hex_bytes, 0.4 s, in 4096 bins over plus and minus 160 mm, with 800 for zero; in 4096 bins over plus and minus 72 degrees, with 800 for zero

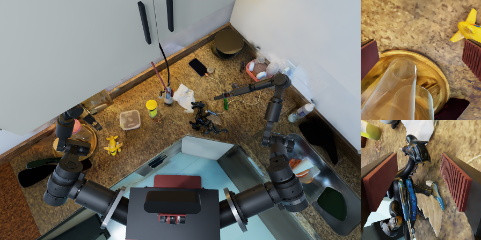R 236 1142 549, -73 68 4, 62 64 44, 48. L -491 1152 383, -2 100 0, 72 2 -70, 86. Camera 1294, 0 94 33, 100 0 0

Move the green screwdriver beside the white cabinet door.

769A197535CD7269766B2800800800800800800000
